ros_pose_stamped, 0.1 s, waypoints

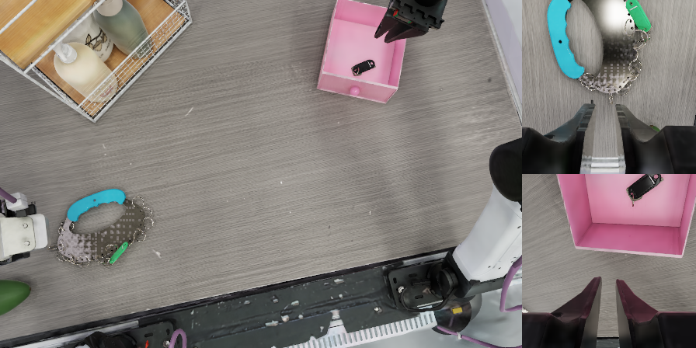R 434 -258 181, 24 13 -96, -47 -85 -23, 16. L 221 363 154, -1 -50 -86, -100 -2 2, 16. Camera 149 21 745, 16 -4 -99, -21 -98 1
right_pose: {position: {x: 0.4342, y: -0.2582, z: 0.1806}, orientation: {x: -0.956, y: 0.258, z: -0.102, w: 0.095}}
right_gripper: {position: 0.0155}
left_pose: {position: {x: 0.2210, y: 0.3632, z: 0.1540}, orientation: {x: 0.690, y: -0.675, z: 0.178, w: 0.192}}
left_gripper: {position: 0.0161}

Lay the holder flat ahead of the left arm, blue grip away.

right_pose: {position: {x: 0.4358, y: -0.2581, z: 0.1752}, orientation: {x: -0.958, y: 0.256, z: -0.094, w: 0.091}}
right_gripper: {position: 0.0161}
left_pose: {position: {x: 0.2210, y: 0.3635, z: 0.1539}, orientation: {x: 0.688, y: -0.677, z: 0.179, w: 0.190}}
left_gripper: {position: 0.0160}
